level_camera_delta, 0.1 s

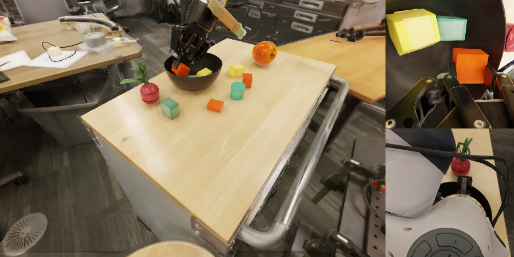R -40 254 521, -44 84 -32, -64 -54 -55, 38. Camera 313, -2 70 71, 100 2 0

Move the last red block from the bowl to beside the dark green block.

R517451469514478494462
